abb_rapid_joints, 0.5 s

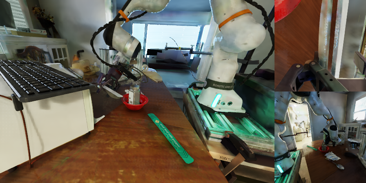R joints 0 29 12 -123 84 160 -39, 590 163 57, 32 51 -80, 42 68 60, 65. Camera 296 646 322, 19 -89 -40, -97 -24 6
MoveAbsJ [0.2,28.9,12.5,-123.4,84.0,160.0,-38.5], vmax, fine, tool0;
g_MoveTo 64.7;

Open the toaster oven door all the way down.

MoveAbsJ [-2.7,29.2,12.9,-125.0,89.1,158.9,-45.3], vmax, fine, tool0;
g_MoveTo 63.7;
